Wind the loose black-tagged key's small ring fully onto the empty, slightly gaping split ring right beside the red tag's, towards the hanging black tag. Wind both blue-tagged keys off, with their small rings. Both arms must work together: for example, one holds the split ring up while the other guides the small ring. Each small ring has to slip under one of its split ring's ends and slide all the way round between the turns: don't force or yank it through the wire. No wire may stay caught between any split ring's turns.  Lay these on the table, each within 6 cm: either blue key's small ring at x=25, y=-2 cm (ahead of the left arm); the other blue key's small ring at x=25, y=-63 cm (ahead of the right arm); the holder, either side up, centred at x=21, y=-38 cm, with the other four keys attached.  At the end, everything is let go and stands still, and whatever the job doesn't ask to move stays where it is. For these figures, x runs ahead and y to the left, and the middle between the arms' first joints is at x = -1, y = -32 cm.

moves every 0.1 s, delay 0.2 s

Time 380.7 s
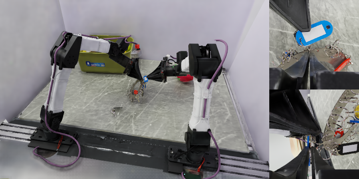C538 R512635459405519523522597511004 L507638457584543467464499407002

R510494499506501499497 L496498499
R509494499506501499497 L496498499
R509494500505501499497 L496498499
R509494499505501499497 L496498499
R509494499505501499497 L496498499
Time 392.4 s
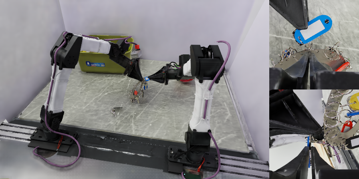C538 R514635457406520528515597481004 L508637455584540463461497408002

R499494495500497502497 L497502506503497503499
R499496496500497502497 L497504506503497503499
R499497496500497502497 L498505507503498503499
R500498496499497502497 L498505506502498502499
R500498497 L499506507502498502499
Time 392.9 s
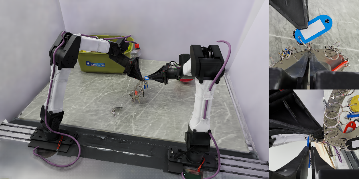C538 R514633456406520527515597481004 L508636454584541464462497408002

R500499497 L499506507503498502499
R500499498 L499506507503498502499
L499506507503498502499
L499505507503498502499
L500505507502498501499
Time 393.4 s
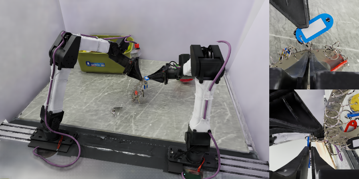C538 R514633455405519526514597481004 L507636454584541464462496408002

L500504506
L500504506
L500504506
L500504506
L500504505
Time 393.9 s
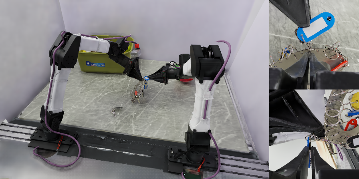C538 R514633455405519526514597480004 L507636454584541464462496408002

L500503504
L499504504
L499503503
L499503502
L499503502
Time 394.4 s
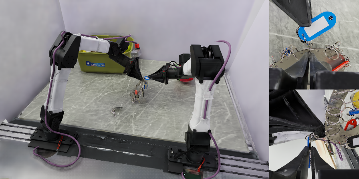C538 R514633456405519526514597481004 L508636455584542465463497407002

L499503501
L499503501
L499503501
L499502501
L499502501
L499502501
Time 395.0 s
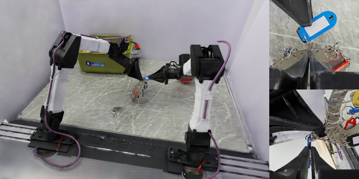C538 R514633456405519526514597481004 L508636455584542465463498407002

R500500499502501501497 L498502501500499499499
R500502500503501502497 L498502501499498497499
R501504500503502502497 L498502501498497496499
R501505500502502503497 L497501500496497495499
R502506501502503503497 L497501500495497494499
R502506501502503503497 L497499500495497493499
R502506501503504503497 L497498500494497492499
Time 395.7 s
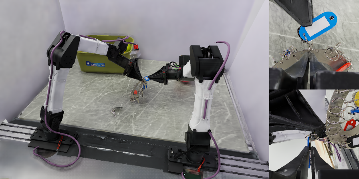C538 R514634456405516527512598484004 L508637455586539468465500406002

R503506502504505502497 L496496501494496491499
R503506502504506502497 L496495501494496490499
R503506503504506502497 L496494502495496489499
R504506504504507502497 L496493503495496489499
R504507505504508501497 L496492504496497489499
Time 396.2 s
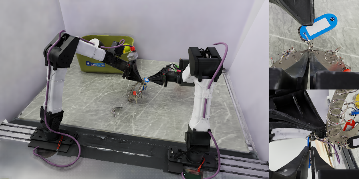C538 R514635455404511527508599488004 L507638454591531472470499404002

R503507506504509501497 L496491503496496487499
R503507507504509501497 L495489503496496485499
R503508508504510502497 L495489504497495484499
R502508509504511502497 L496487504497495483499
R502507509502511501497 L498488504499498486499
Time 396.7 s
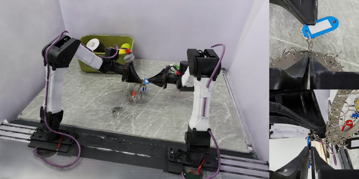C538 R513637454404506528505600494004 L506640454596519478478497403002

R502507509500511500497 L499488504501501490499
R502506510498511500497 L499488504503503493499
R502507510497511500497 L499489503504503495499
R502508509496511500497 L499491503505504495499
R502509509496511500497 L499492502505504495499
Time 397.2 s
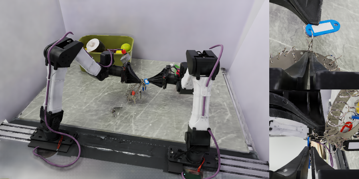C538 R513636454404503529503600500004 L505639454598510483484492402002

R502509509496510500497 L499492502505504496499
R502507510497508500497 L500491501505503496499
R501506510498507499497 L500490501505503497499
R501505509498506499497 L501491500504502497499
R501505506499504499497 L501493499503503498499
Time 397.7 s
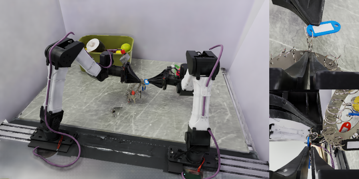C538 R514637455406503534502600498004 L505639455598508483484494402002

R501505505498503499497 L502493498503503498499
R501505504498503499497 L502493498502503499499
R500504503 L502494497502503499499
R500504502 L502494497502502499499
R500503501 L501494496502502499499
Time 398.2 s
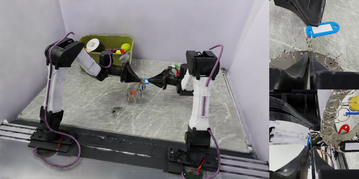C538 R514638456407503536502600497004 L505639456598508483484495401002

R500501501 L502495496
L502496496
L502496496
L502495496
L502495496
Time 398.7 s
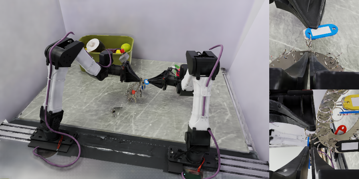C538 R514639456407505537503600495004 L504639456598508483483496402002

L502496497
L502496497
L502496497
L502496497
L501496497
L501496497
L501496498
L501496498
L501496499
L500496499
L500497500
L500497500
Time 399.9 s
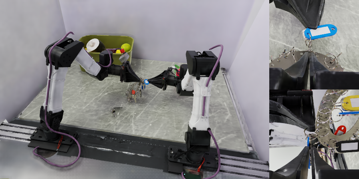C538 R514639456407505537503600495004 L504638456598508483483495402002

hold
hold
hold
R500501500 L500499500500500498499
R499502501 L500499500500499497499
R499503501 L499498500500499496499
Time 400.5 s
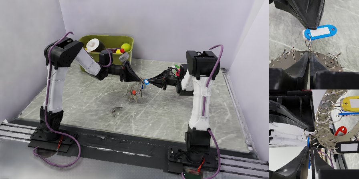C538 R514638456407505537503600496004 L504638456598507483483496402002

R499505501 L499500499500499496499
R498506501 L498503499498498497499
R497508501 L499505499498498497499
R496510501 L499506499497497497499
R496512502 L499507500497497496499
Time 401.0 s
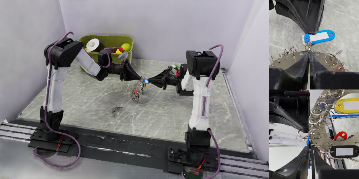C538 R514638457407504538503600498004 L504635456598504483483498402002

R495514502496500501497 L499508501497497496499
R494516502495500501497 L499508502498498496499
R493518502495500501497 L499509502498498496499
R492518502494500500497 L499509502498498496499
R492517502494500500497 L499509501498498497499
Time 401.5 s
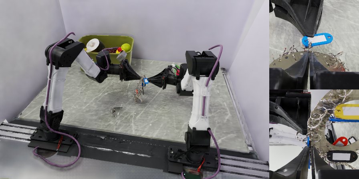C538 R514637457407502537503600501004 L504634455599500484484498401002

R494517502493500500497 L500509501498498498499
R495517502493501500497 L500510501
R495517502493501500497 L500510502
R495517501493501500497 L500510502
R496516502494501500497 L500510501
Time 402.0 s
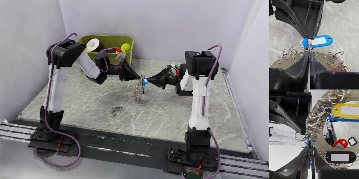C538 R513637457407502537503600502004 L504634456599497484484499401002

R498513502494502500497 L499509499497500501499
R499511502495502500497 L499510499496500502499
R500510502495502500497 L499509499496500503499
R500508501496502500497 L499509498496501503499
R501507501496502500497 L499508498496501503499
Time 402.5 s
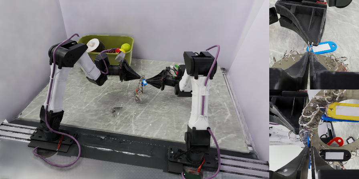C538 R511639457407502536503600500004 L504634456599494486486501401002

R501507501496501500497 L499508498496501503499
R501507501496501500497 L500508498496501503499
R501507501497501500497 L500508498496501503499
R501507500497501499497 L499508498497501503499
R501507500497501499497 L499508498497501503499
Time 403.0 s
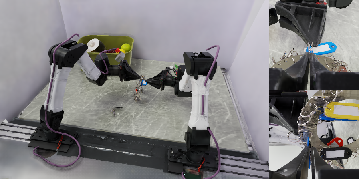C538 R511640457407502536502600499003 L504634456599494486486501401002

R501507500497501499497 L499507498497501502499
R501507500497501499497 L500507498497501502499
R501506500 L500506498497501502499
R501506500 L500506498497501502499
R501506500 L499506498497501502499
R501506500 L499506498497501502499
R501506500 L499506498497501502499
R501506500 L499506498497501502499
R501506500 L499506498497501502499
R501506500 L500506498497501502499
R501506500 L500506498497501502499
R501506500 L500506498497501502499
R501506500 L499506498497501502499
R501506500 L499506498497501502499
R501506500 L499506498497501502499
R501506500 L500506498497501502499
R501506500 L500506498497501502499
R501506500 L500506498497501502499
R501506500 L499506498497501502499
R501506500 L499506498497501502499
R501506500 L499506498497501502499
R501506500 L500506498497501502499
R501506500 L500506498497501502499
R501506500 L500506498497501502499
R501506500 L499506498497501502499
R501506500 L499506498497501502499
R501506500 L499506498497501502499
R501506500 L500506498497501502499
R501506500 L500506498497501502499
R501506500 L499506498497501502499
R501506500 L499506498497501502499
R501506500 L499506498497501502499
R501506500 L500506498497501502499
R501506500 L500506498497501502499
R501506500 L500506498497501502499
R501506500 L499506498497501502499
R501506500 L499506498497501502499
R501506500 L499506498497501502499
R501506499 L500506498497501502499
R501506500 L500506498497501502499
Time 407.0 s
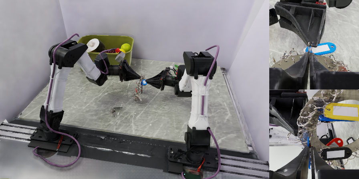C538 R511640457407503536502600498003 L504634456599494486486500401002

R501506499 L500506498497501502499
R501506499 L499506498497501502499
R501506500 L499506498497501502499
R501506499 L499506498497501502499
R501506499 L500506498497501502499
R501506499 L500506498497501502499
R501506499 L499506498497501502499
R501506499 L499506498497501502499
R501506499 L499506498497501502499
R501506499 L500506498497501502499
R501506499 L499506498497501502499
R501506499 L499506498497501502499
R501506499 L499506498497501502499
R501506499 L500506498497501502499
R501506499 L500506497497501502499
R501506499 L500506498497501502499
R501506499 L499506498498501502499
R501506499 L499506498497501502499
R501506499 L499506498497501502499
R501506499 L499506498497501502499
R501506499 L499506498497501502499
R494505501 L493506499497501502499
R486503502 L485505501497501502499
R481502504 L480504501497501502499
R480501504 L477504501497501502499
R483501502 L479505498497502502499
R490502500 L487506496498503502499
R492502501 L489506497497502502499
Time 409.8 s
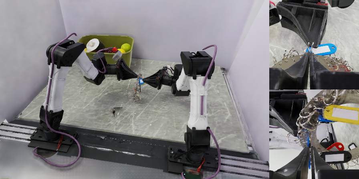C538 R507639459407503538503600498003 L500633458599494487487500401002

R492502501 L489506496497502502499
R490501501 L488506497497502502499
R489501501 L487506496497502502499
R489501501 L487505497497502502499
R492501500 L490506496497502502499
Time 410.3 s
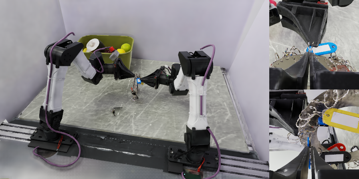C538 R504639460407503538502600497003 L496633459599495487487501401002

R495502500 L493506495497502501499
R497502499 L496506494497502501499
R498502499 L497506494497502501499
R499502499 L498506495497502501499
R499502499 L498506495497502501499
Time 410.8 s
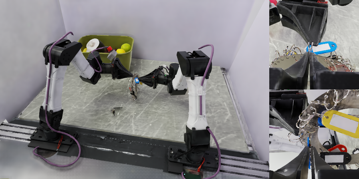C538 R501639460408504538502600496003 L494633459599495487487500401002

R499502499 L499505495498502501499
R500502499 L499505495498502501499
R500502499 L499505496498502501499
R500502499 L499505497
R500502499 L500505497
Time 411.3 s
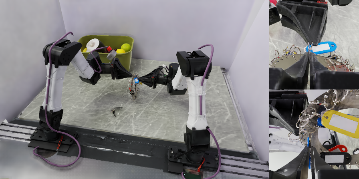C538 R501639460407504537503600496003 L493633459599494488487500401002

R500502499 L500505498
L500505498
L500505499
L501505499
L501505499
R500502499 L501505499
L501505499
R500502499 L501505499
R501502499 L501505499
R501502499 L501505499499501501514
R500502499 L501505499499501501512
R500502499 L501504499499501501510
R500502497 L503491507504497498500
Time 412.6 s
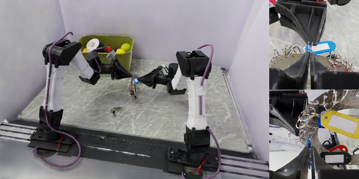C538 R500639460407504537503600496003 L492635458599496485485496401008

R500500494 L505478513509494495500
R499499491501495501497 L505477515510493494500
R498498491501495501497 L505477514510494494500
R498498491501495501497 L504477513510494495500
R499492492501495501497 L499478513510495500500
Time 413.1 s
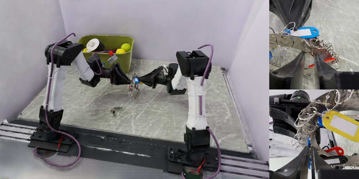C538 R501640462409505541504600496003 L492640455598499481481488403014

R501486495501495501497 L494482511509496506500
R501483496500495500497 L489491507506498512500
R501479497500495499497 L485504504501499517500
R498476499500495498497 L486517502497500523500
R497473500502495498497 L486524501495500527500
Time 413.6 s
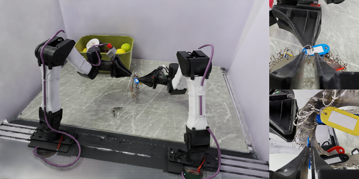C538 R501640460407506537504600493003 L492627458599503485484505401014

R495471502504496498497 L486526499494501530500
R494469503505496498497 L485524495495502533500
R493467504507496498497 L485520490496503534500
R493465505508496498497 L484518486496504535500
R493466504509497499497 L485522481493504528500
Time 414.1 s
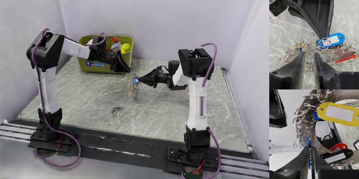C538 R501639460406512532508599486003 L491627464596526489487506401014

R494466503510497500497 L485530480490503520500
R494467502511498501497 L485538481487502513500
R495467503511498501497 L489532486488502509500
R495467503512498502497 L493526489490502505500
R495467503512498502497 L495524491491502504500
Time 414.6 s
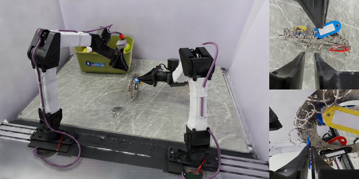C538 R500639460406516530511598484004 L489626462587548489484506401014

R495470503511498502497 L497520493492501502500
R497476503509499501497 L498513493494501501500
R499486502506500501497 L499506494496501500500
R500495502503500501497 L501500497
R500497501 L502498498
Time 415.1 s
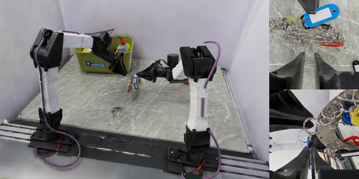C538 R499632460405513530511599492004 L487632460585551485483498401014

R500498501 L502497499
L502497499
L501497499
L501498500
hold
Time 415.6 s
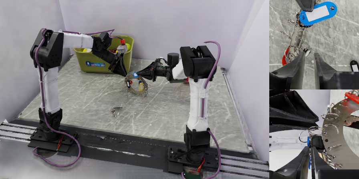C538 R499630461405511530510599495004 L487632459585551483483497402014

hold
hold
R501502501
R501502500
R501502501
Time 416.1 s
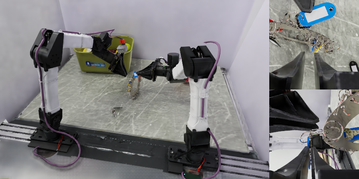C538 R499630461405511530510599495004 L487632459585550483482497402014

R500502501
hold
hold
R501502500
hold
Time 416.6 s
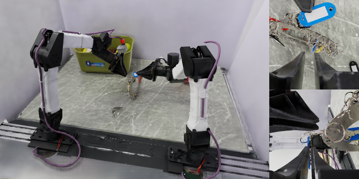C538 R499630461405511530510599495004 L487632459585550483482497402014

hold
hold
hold
hold
hold
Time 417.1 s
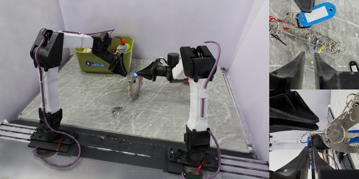C538 R499630461405511530510599495004 L487632459585550483482497402014

hold
hold
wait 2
R500499500500499493497 L502497501500501497500
R500497499500499486497 L503495501499501495500
R500493499500498480497 L505494500499502493500
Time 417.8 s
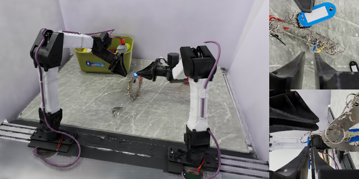C538 R499630461405511530510599494004 L487632459585550483482497402014

R501490496501498476497 L505493500498502491500
R501491493502498474497 L504493500497502491500
R501495489501497473497 L503494499496502491500
R502499486499497472497 L502497498495502491500
R503498485499496472497 L502498497494503491500
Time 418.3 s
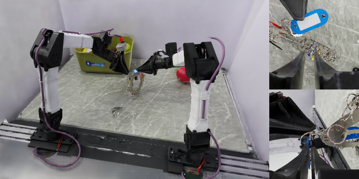C538 R499627464409530529530595495003 L490628460588543481479500402014

R505496486499496472497 L501500497494502494500
R505496486499496472497 L500502497495501496500
R506499486499496472497 L498503497496500498500
R507504487497496472497 L497503497497500499500
R507511488496497478497 L496504497496500500500
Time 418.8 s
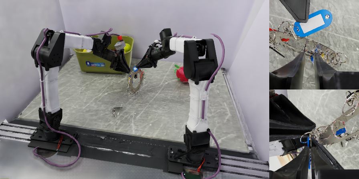C538 R499622463421555527557582499003 L491627460591535478477500403014

R508511489495497478497 L496504497496499501500
R508509488496498477497 L496504497496499501500
R506505491497497481497 L497504497497499501500
R505505490498497487497 L499502498
R506507490498498491497
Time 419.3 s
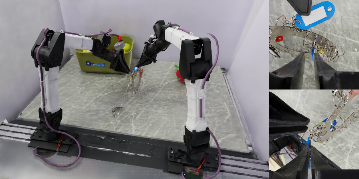C538 R499621462436573525575566499003 L491628460591534477477498403014

R507509493498499494497 L500498500
R504507496499499496497 L500497500
R503505496499499497497 L500497500
R502504496499499497498 L500497500
R501504497 L500498500
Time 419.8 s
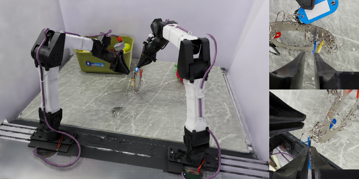C538 R500622460442578524580560499003 L490628459591534477477496403014

R500503498 L500498500
R499501499 L500498500
L500498500
L500498500
L500498500
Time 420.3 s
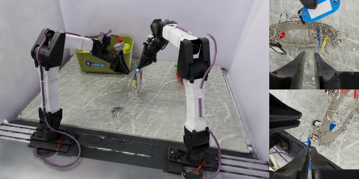C538 R501623459444580523582558500003 L490628459591534477477496403014

L500498500
L500498500
L500498500
L500498500
L500498500
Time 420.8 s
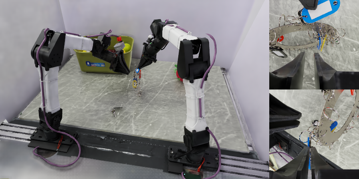C538 R501623459444580522582558499003 L490628459591534477477496403014

hold
hold
hold
hold
hold
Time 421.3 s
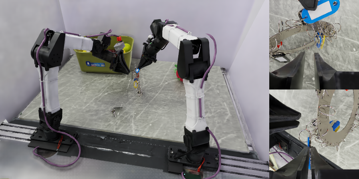C538 R501623459444580522582558500003 L490628459591534477477497403014

hold
hold
hold
hold
hold
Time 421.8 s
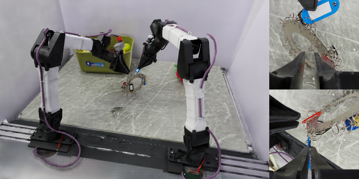C538 R501623459444580522582558499003 L490628459591534477477497403014

hold
hold
hold
hold
hold
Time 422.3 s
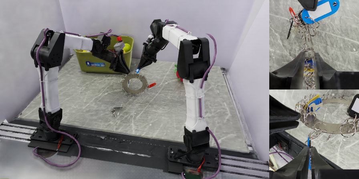C538 R501623459444580522582558499003 L490628459591534477477497403014

hold
hold
hold
hold
hold
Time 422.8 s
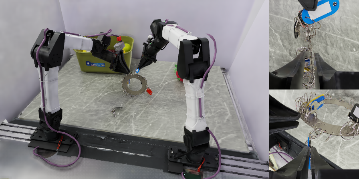C538 R501623459444580522582558499003 L490628459591534477477497403014

hold
hold
hold
hold
hold
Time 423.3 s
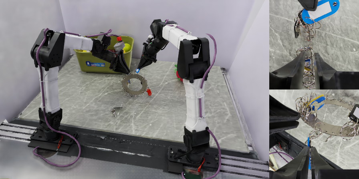C538 R501623459444580522582558499003 L490628459591534477477497403014

hold
hold
hold
hold
hold
